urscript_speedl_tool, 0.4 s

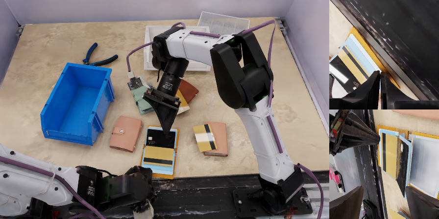R 3 621 327, -38 59 -72, 8 79 61, 60. L -46 685 208, 56 76 34, -64 65 -39, 0. Camera 702, 0 85 53, 100 0 0

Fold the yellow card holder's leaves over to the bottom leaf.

speedl(in_tool([0.015, 0.028, -0.037, -0.53, 0.08, 0.34]), a=5) # right
rq_move(92) # right
speedl(in_tool([0.000, -0.003, -0.003, 0.00, 0.00, 0.00]), a=5) # left
rq_move(255) # left
